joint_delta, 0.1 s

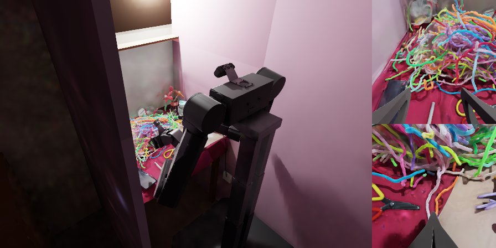R joints -9 6 25 -92 -10 4 62, 427 -48 62, 51 29 -81, 50 -87 0, 0. L joints 3 -25 -44 118 -3 60 -59, 369 204 171, 82 20 -54, 22 -97 -2, 69. Camera -491 696 944, 63 -53 -56, -64 -77 0

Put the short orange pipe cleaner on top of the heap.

R489499501521494511500514 L500500500500500500500501
